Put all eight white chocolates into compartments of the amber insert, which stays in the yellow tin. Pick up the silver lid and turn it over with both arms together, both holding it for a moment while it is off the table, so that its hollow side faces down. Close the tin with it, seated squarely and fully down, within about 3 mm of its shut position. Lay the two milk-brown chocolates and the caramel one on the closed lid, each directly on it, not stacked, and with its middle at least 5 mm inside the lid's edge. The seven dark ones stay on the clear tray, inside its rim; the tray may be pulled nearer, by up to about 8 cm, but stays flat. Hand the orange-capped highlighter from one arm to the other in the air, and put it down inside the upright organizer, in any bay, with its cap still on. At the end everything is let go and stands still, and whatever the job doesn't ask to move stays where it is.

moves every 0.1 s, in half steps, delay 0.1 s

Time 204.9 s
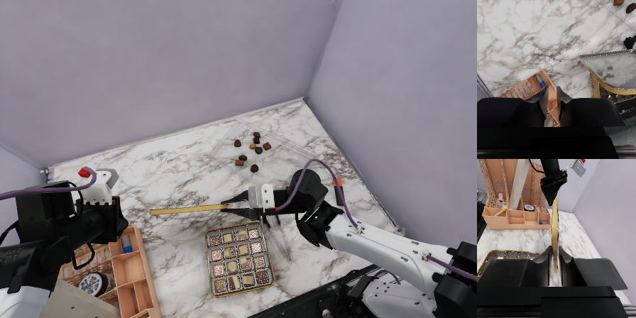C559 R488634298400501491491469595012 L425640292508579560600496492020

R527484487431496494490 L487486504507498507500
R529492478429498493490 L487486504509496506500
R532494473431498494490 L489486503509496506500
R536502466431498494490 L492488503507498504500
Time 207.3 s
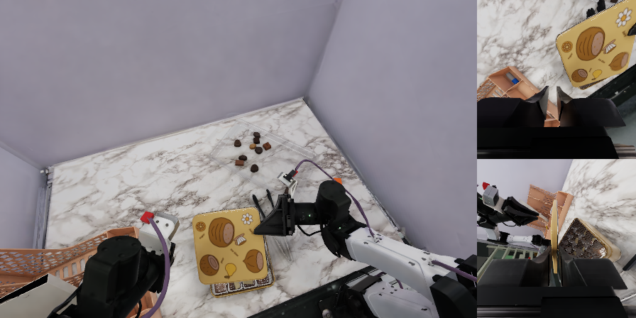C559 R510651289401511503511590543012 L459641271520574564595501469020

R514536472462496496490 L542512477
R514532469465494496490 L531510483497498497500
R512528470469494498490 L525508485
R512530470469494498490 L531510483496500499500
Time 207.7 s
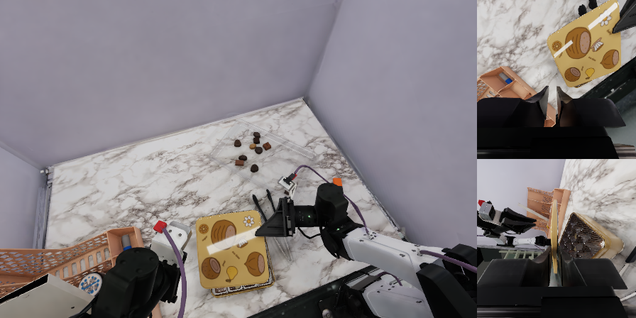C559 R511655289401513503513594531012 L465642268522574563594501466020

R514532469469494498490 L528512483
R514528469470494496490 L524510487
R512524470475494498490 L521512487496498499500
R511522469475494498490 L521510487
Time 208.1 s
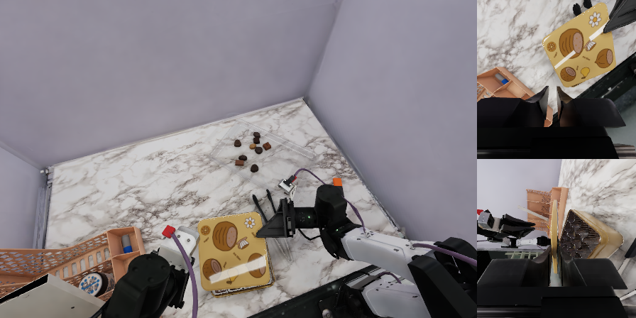C559 R512658288401514503514596524012 L468642266524574563593500464020

R511526469472494498490 L520512486496500499500
R511524469475492498490 L517510488
R509520470477492498490 L511508491
R509514470482492499490 L508508494
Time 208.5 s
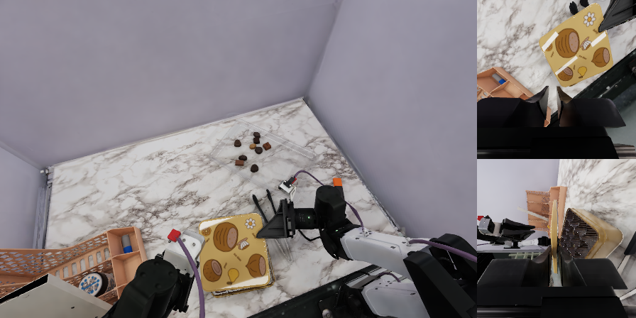C559 R512659288401515503515597519012 L471643265525574562593500463020

R509512470483492500490 L507508496
R509512470483492500490 L507508496
R509514470483492500490 L507508496
R508512474484492499490 L506508497
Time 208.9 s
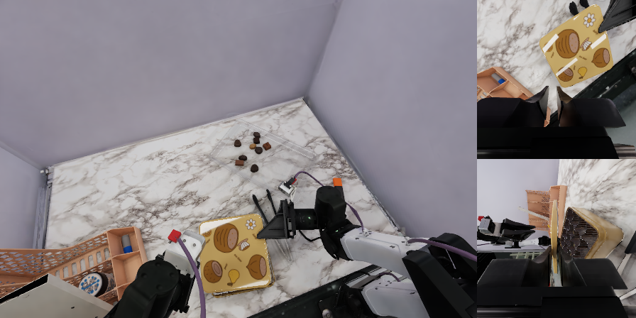C559 R513660287401515502515597517012 L471643264524574562593500463020

R505508483490494499490 L503508497
R501502493 L501506499
R501502496 L501506499
L500504500
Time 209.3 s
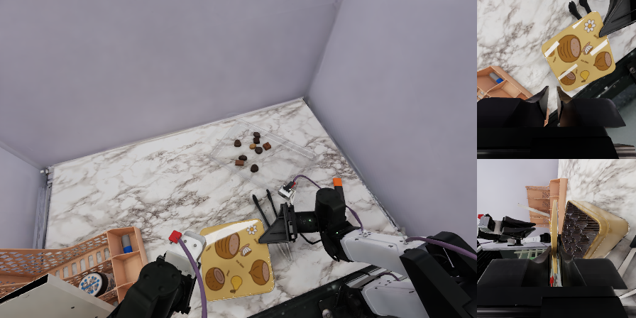C559 R513660284401514499514598513012 L471643264525574562593499464020

L500504500
L500504500
hold
hold
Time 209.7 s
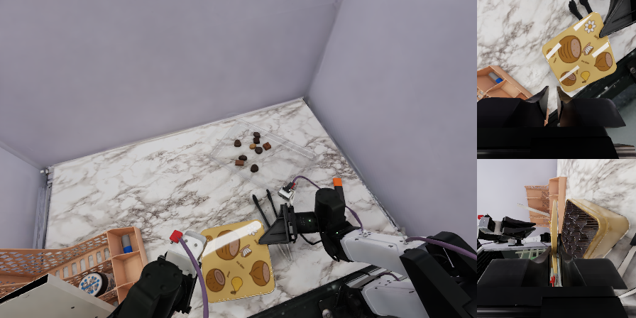C559 R514661284401515498515598511012 L472643264524575562593499464020

hold
hold
hold
hold
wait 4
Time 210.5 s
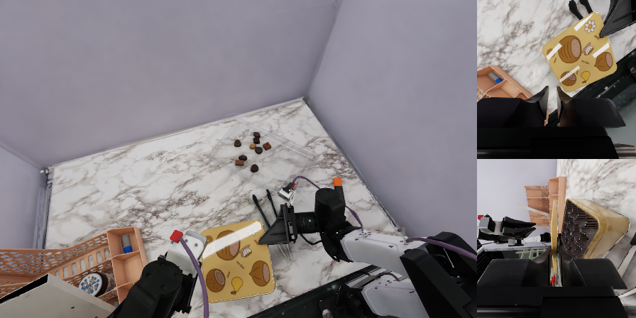C559 R514661284401515498515598511012 L472643264524575562593499464020

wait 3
R497508503
R496516504500498500490
R494522506
R493530507499494499490
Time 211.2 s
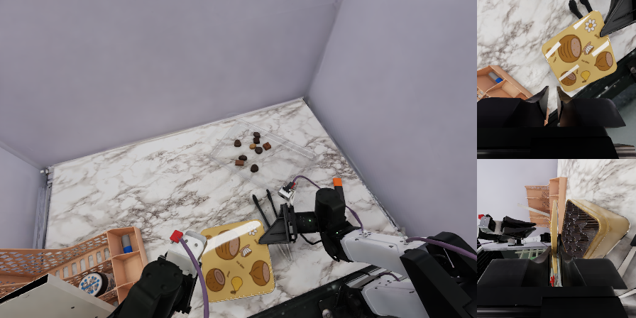C559 R514661284401515498515598512012 L472644264524575562593499464020

R493528507500494500490
R493524507503492500490
R495514511506492503490
R496508513507492504490
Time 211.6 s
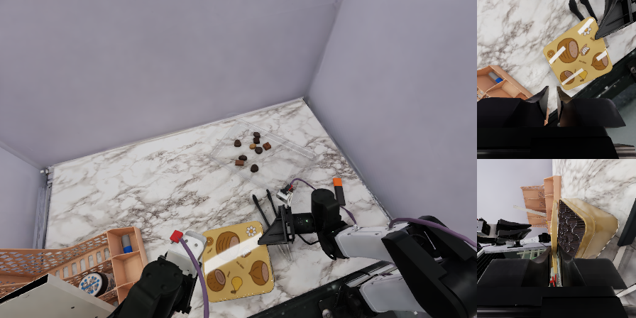C559 R513667285402518497517598508012 L472644264524575562593499464020

R500502514507492504490
R504500513507492504490
R506498514504494504490
R509500511503494503490
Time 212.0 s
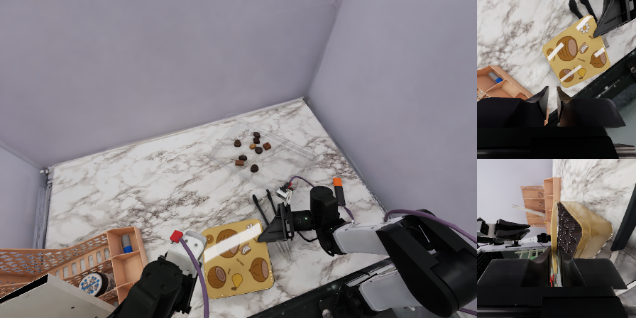C559 R513667287401517497516598511012 L472644264524575562593499464020

R509506511499494501490
R509508511496496501490
R506514508493496502490
R506518506490498502490
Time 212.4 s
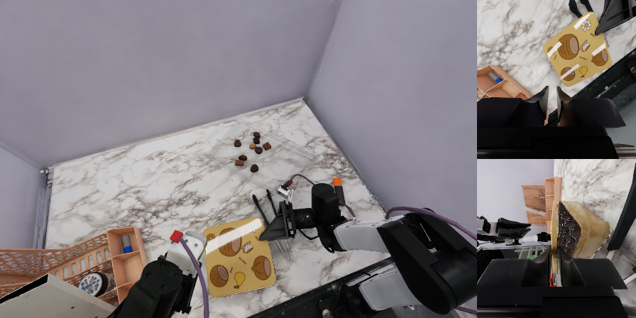C559 R515667288401516495515598512012 L472644264524575562593499464020

R504520504489498503490
R503520506492498506490
R503520503492498506490
R504520501492500506490
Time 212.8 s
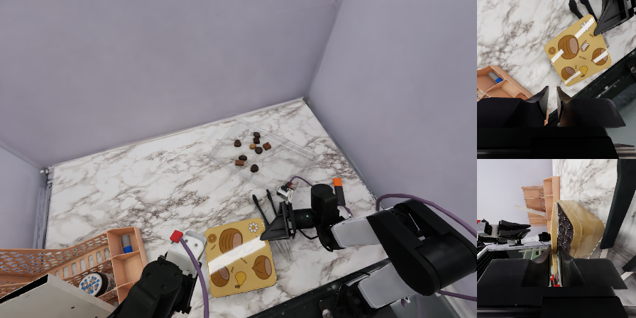C559 R515670288401515495515599506012 L472644264524575562593499464020

R503514500494500506490
R503510500
R503506500
R503504500
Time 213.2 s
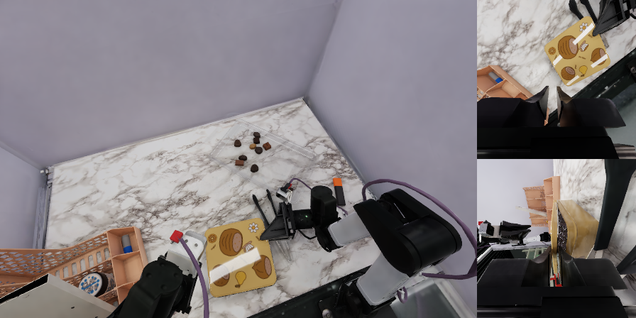C559 R515671289401513494512599503012 L472644264524575562593499464020

R504506499
R503506497
R503506497
R503504497
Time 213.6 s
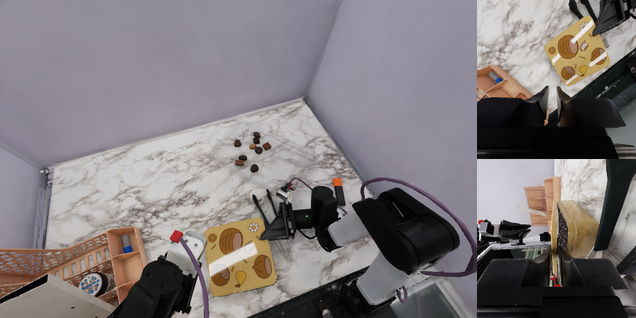C559 R516671289401512494512599504012 L472644264524575562593499464020

R501504499
hold
hold
R500500497500498500514
